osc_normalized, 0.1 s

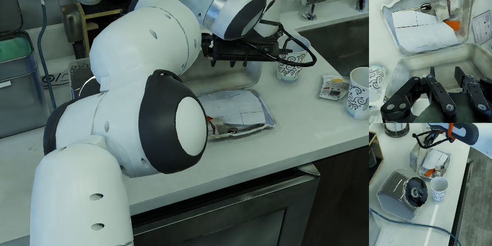R 712 -419 164, 37 1 -93, 21 97 10, 42. Camera -193 -38 859, 70 -22 -68, -30 -95 0

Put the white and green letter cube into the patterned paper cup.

[-0.037, 0.022, -0.017, 0.037, 0.038, -0.100, 0.04]
